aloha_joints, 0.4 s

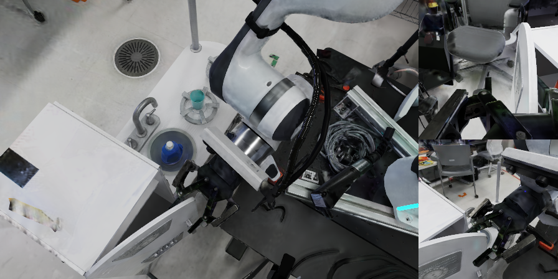R joints -28 33 49 -144 113 136 1, 377 364 396, 17 94 -31, 98 -18 -1, 54. Camera 283 408 1081, 20 -29 -94, -82 -57 0
[-0.485, 0.582, 0.853, -2.521, 1.968, 2.374, 0.023, 0.61]

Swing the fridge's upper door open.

[-0.401, 0.601, 0.888, -2.590, 2.232, 2.384, -0.189, 0.38]
